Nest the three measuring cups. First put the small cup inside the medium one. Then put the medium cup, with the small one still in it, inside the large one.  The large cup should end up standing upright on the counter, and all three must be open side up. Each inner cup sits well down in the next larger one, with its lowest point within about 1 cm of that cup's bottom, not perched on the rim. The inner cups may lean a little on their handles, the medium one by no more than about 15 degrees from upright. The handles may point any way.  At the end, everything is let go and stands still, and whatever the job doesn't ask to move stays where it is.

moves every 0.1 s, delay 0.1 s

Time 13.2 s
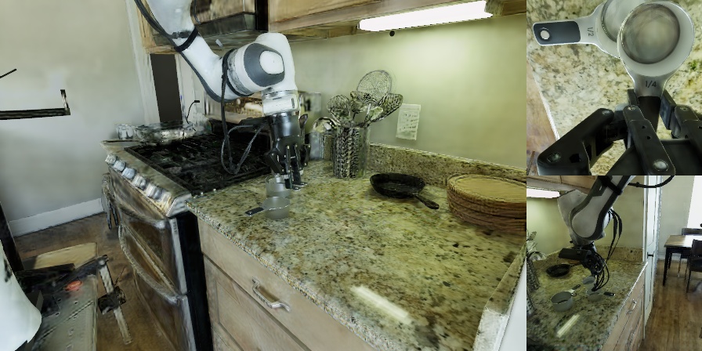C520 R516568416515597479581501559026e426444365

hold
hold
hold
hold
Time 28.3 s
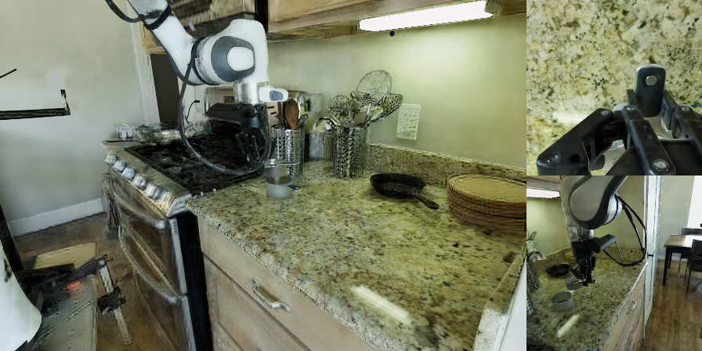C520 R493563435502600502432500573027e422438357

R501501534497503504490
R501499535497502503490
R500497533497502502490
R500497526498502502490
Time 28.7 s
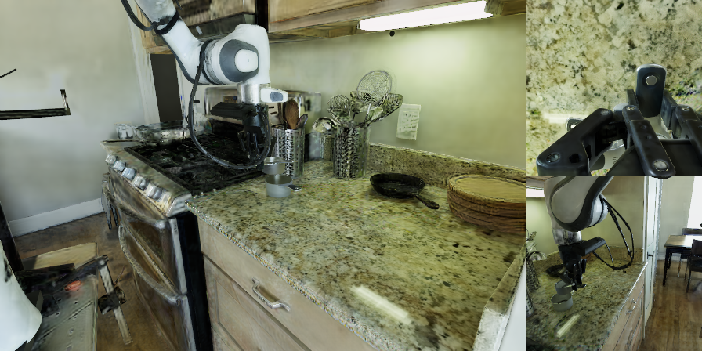C520 R493564444500600501432500574027e425442362

R500497521498502502490
R500496516498502502490
R500496513497502502490
R499496512497502502490
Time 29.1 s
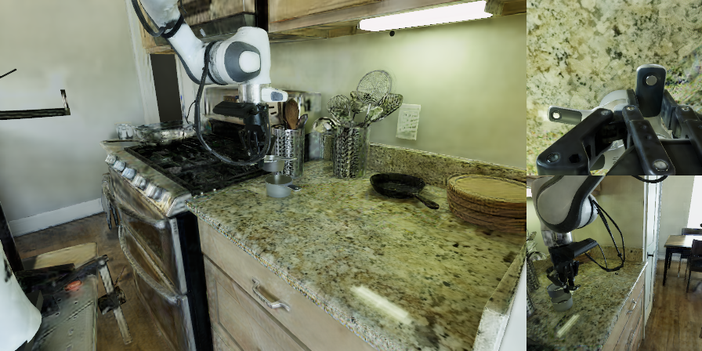C520 R493564450499600500432499574027e427445366

R499496511498502502490
R499495511498502501490
R499495510498502501490
R498495509498502501490
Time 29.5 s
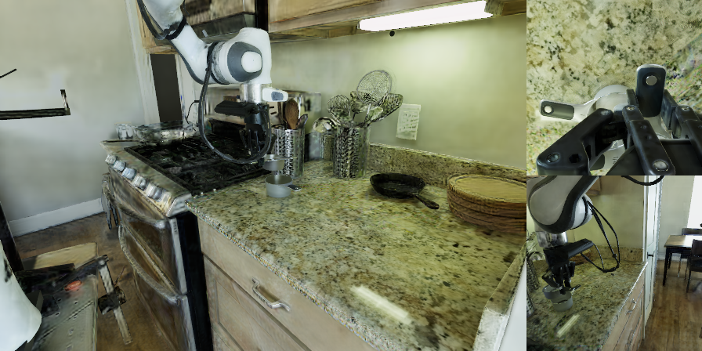C520 R493565453499600500432500574027e428446368

R498495506498502501490
R498495503498502501490
R499495500498502502490
R499495499498502502490
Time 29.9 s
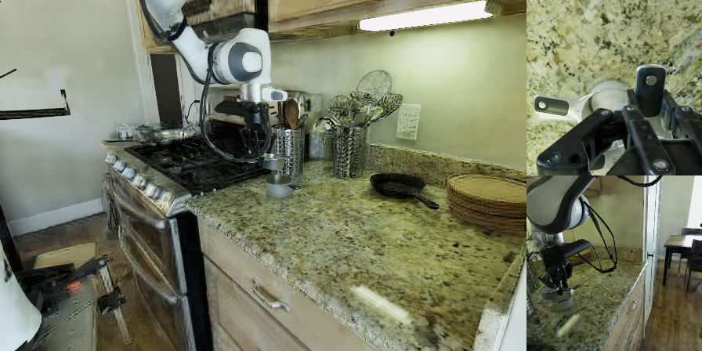C520 R493565455499600500432500574027e429447369

R498495499498502501490
R499495500
R499497500
hold
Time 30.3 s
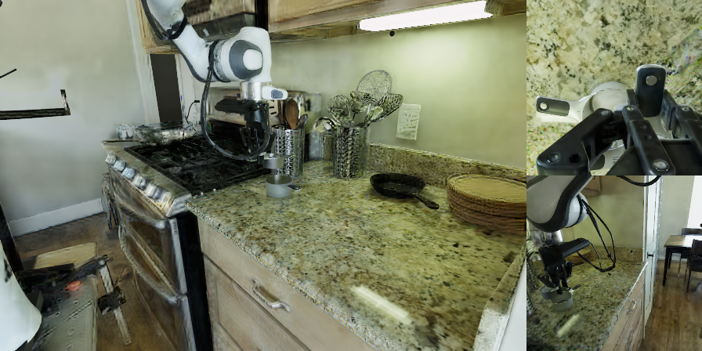C520 R493563455498600498433500575027e429447369

hold
R501501498
hold
hold
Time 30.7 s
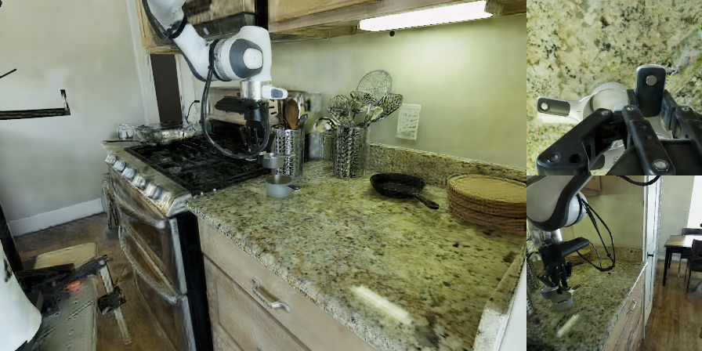C520 R493563455498600498434500575027e429448369

hold
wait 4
R505501492498500503490
R511501484496500505490
R515507481496500506490
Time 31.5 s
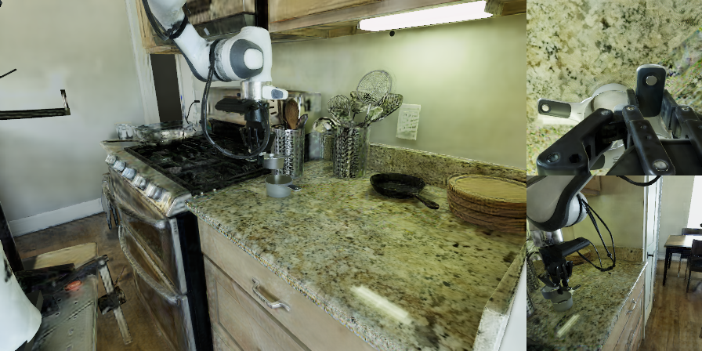C520 R493564453497600496435501576027e430448369

R517511482497499505490
R511513489498498504490
R505513495499497503490
R501509500500497502490
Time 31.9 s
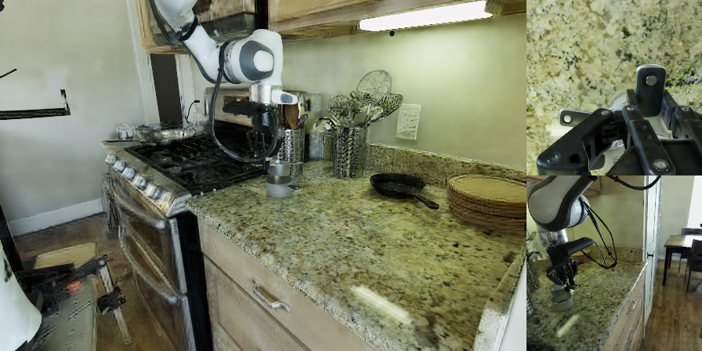C520 R497567448493600493436501577027e432449368

R500506502500497502490
R501503503501497501490
R501502503501497501490
R501503503
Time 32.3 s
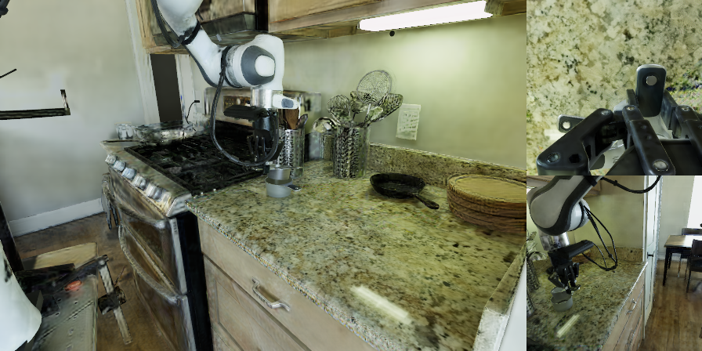C520 R497569447492599492435501576027e433450369

R501504503
R501508503
R502512504
R502516504
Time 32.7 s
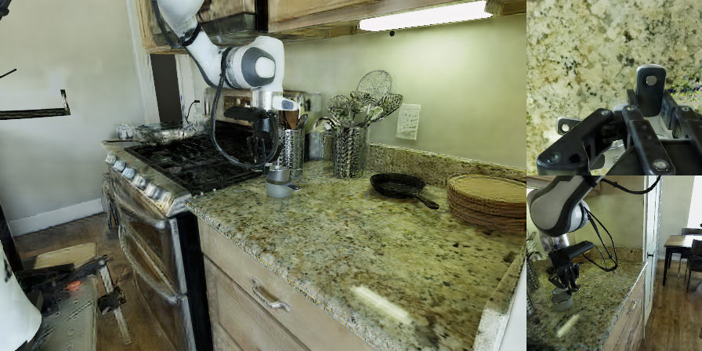C520 R496570447492599492435501576027e434451369

R503518505502497500490
R504518505502497499490
R504514505502497499490
R504512504502497499490
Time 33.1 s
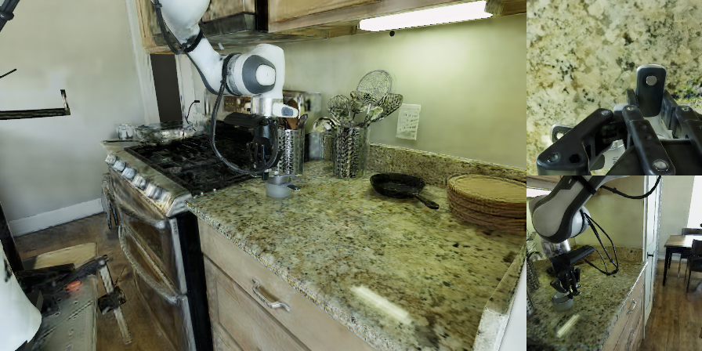C520 R496575447491599491435501576027e435453370

R504510504502498499490
R504510504502497499490
R504511503502497498490
R504510503502497498490
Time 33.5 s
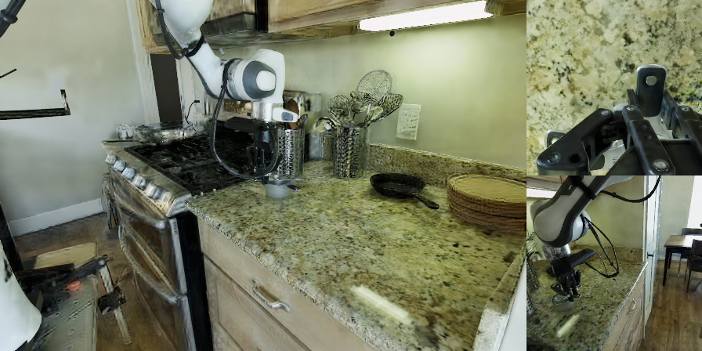C520 R496578447490599491435500576027e436454371

R504508503502498498490
R504505502502498499490
R504503502502498499490
R504502502502498498490
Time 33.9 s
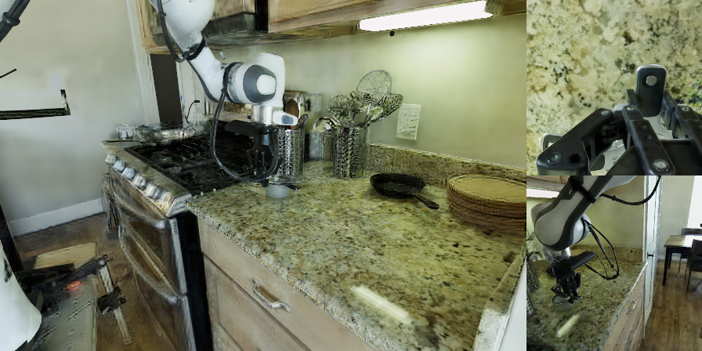C520 R496579447490599492435500576027e436455371

R504501502502498498490
R503502501
hold
R498501500
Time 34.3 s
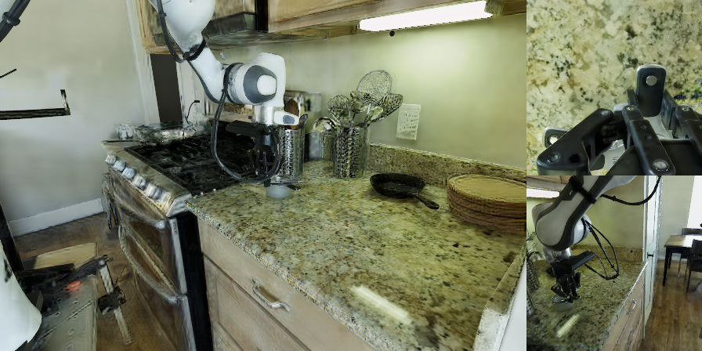C520 R497579448492599493434500575027e436455372

R497500501
R498499501
R498499500
hold
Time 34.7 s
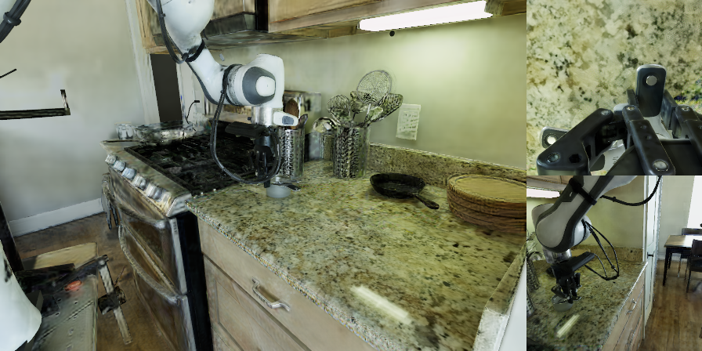C520 R497580448493599493433501575027e436455372

hold
hold
hold
hold
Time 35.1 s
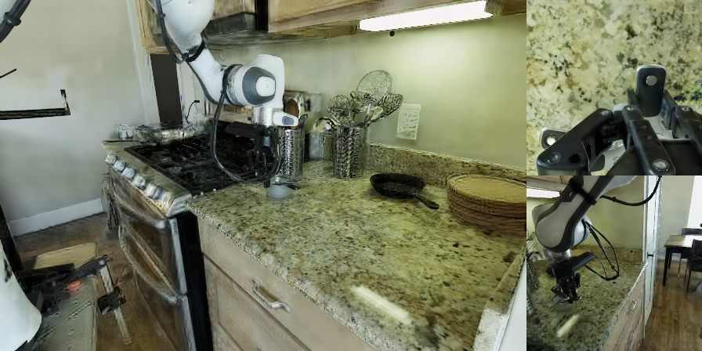C520 R497580448492599493434500575027e436455372

hold
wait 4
R500499500500500500522
R500499500500500500522
R500499500500500500522
